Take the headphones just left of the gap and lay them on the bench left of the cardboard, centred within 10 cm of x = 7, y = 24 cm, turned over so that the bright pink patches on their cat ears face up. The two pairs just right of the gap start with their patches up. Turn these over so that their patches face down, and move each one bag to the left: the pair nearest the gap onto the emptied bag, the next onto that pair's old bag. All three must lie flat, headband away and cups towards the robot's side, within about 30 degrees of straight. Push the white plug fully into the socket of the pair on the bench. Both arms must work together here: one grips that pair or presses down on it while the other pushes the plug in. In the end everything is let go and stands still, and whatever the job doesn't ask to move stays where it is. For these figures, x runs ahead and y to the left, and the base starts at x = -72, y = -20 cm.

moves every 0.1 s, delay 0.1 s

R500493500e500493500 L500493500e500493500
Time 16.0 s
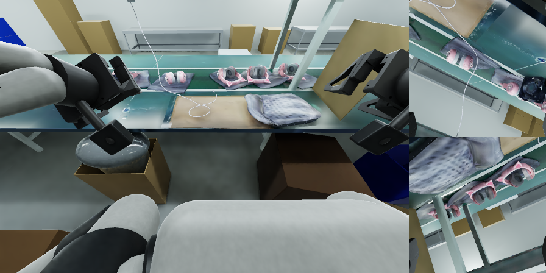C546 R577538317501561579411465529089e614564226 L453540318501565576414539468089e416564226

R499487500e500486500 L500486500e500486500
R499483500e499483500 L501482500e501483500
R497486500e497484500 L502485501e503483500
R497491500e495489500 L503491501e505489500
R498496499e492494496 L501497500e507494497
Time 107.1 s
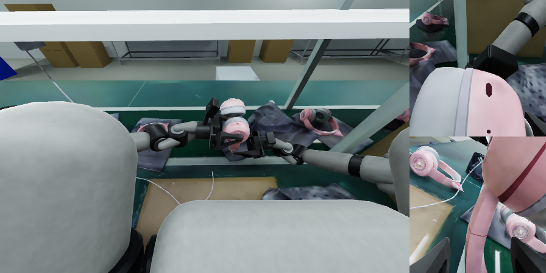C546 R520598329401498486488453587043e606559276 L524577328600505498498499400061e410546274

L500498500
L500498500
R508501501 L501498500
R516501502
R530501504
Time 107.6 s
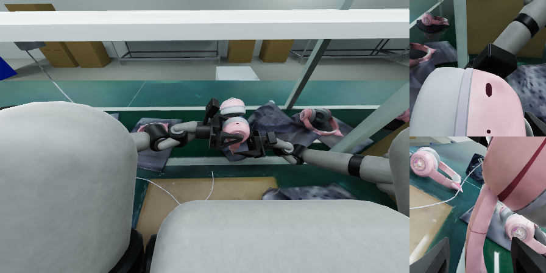C546 R521597329401497485488452587044e606559276 L524576328600505498498499400061e410546274

R540501504
R550499497 L500502503502502503490
R553495489 L501504507503504505490
R549494485 L501507513506507511490
R544494484 L502509516508509514490
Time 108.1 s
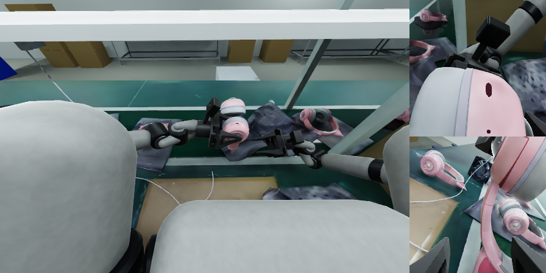C546 R542595327401497485488452587044e609555272 L524578330599510496495502400061e411546276

R532495486 L503510519510511517490
R523495489 L504512521510513519490
R510496494 L504512523510513520490
R503498497 L504510524510513520490
Re503504493 L505511523510513520490
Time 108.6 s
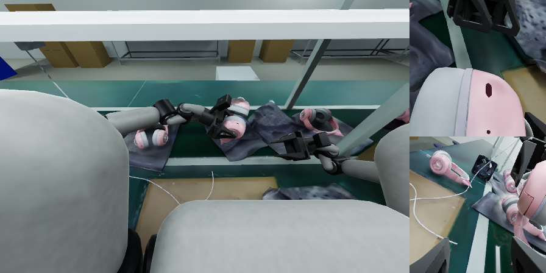C546 R555593323401498486488452587044e613551267 L525586340589543481474513404061e418545286

Re504505493 L505510523511513520490
R500503496 L505512522510513520490
R500505495 L504513522510512520490
L504516520510512520490
L505519518509512520490
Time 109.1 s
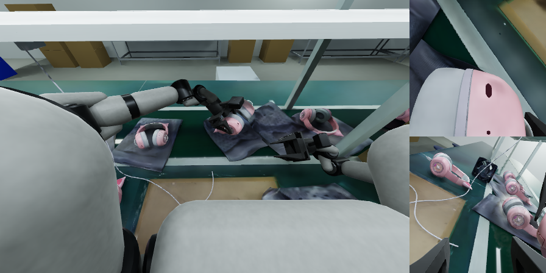C546 R555593322401497486489452587044e613552265 L525595352563574476448516416061e431543299

L505523515509513520490
L506524513510513520490
L506525512510513520490
Re503504494 L507527512509513520490
Re503504494 L507528511509512520490
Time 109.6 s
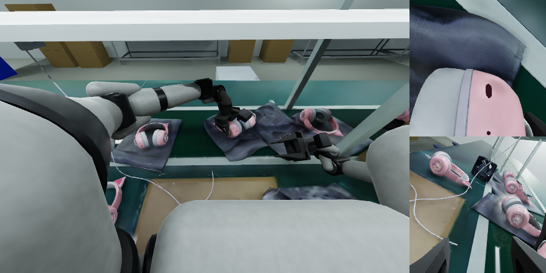C546 R555593323401498486488452587044e613552265 L526609360527594482427508432061e447542307

R500501498 L507528510509512519490
R500502498 L506527508508511516490
R500498502 L504527508506508514490
R500497502 L503525503503504508490
L502524499501502504490
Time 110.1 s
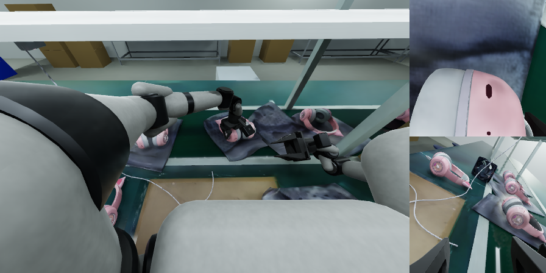C546 R555593322401497486489452587044e614553264 L528624365497600494416494445061e463544311

L500521498
L500519501
L501511500
Re502503496 L502504500
Re502503496
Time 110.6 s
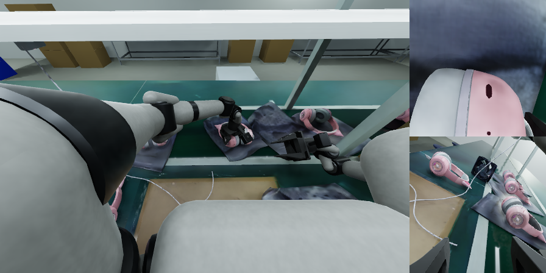C546 R555593323401498486489452587044e614554264 L527632365495600494416492447061e466549311

L502499500
R500502498
R501499502
R500498502
hold
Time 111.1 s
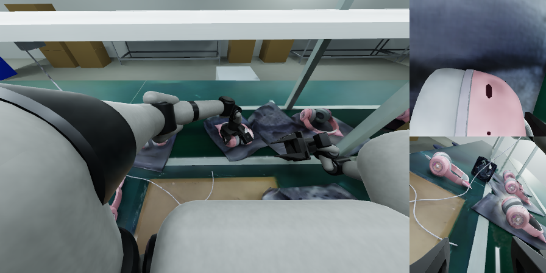C546 R555593323401497486489452587044e614554263 L527632365495600494416492447061e466549311

hold
hold
hold
hold
L501500500500500500520
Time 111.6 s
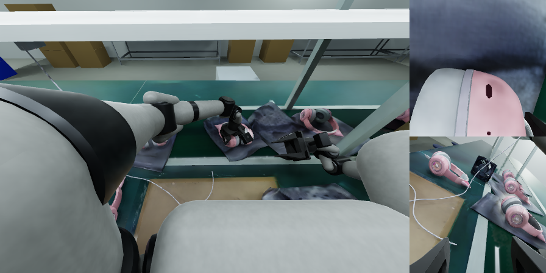C546 R555593323401497486489452587044e614555263 L528632365495600494416492446061e466549311

L501500500500500500520
L500500500500500500516
L497500501
L496500501
L497500501
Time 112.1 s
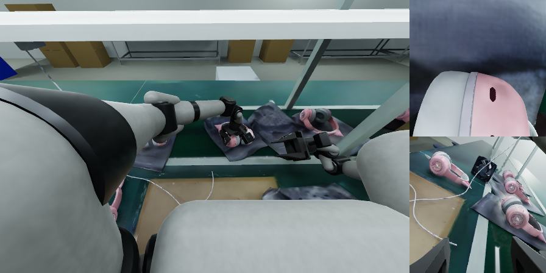C546 R555593323401497486489452587044e614555263 L529632365495600494416493447079e466548311

L498500501
L499490501
L500480501
L500465502
L502454504
L501459504
L500469503
